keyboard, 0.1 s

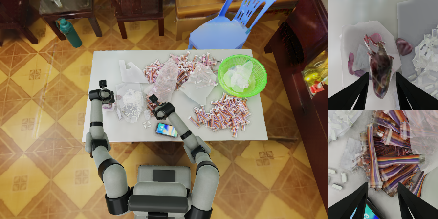R -43 1206 417, -21 93 29, 80 -1 60, 43. L -367 1191 497, -4 95 31, 99 -1 16, 41. Camera 1280, -1 94 34, 100 1 0

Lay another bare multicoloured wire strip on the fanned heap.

R> d12 r6 s2 i1 e3 L> r9 s3 i1 e2
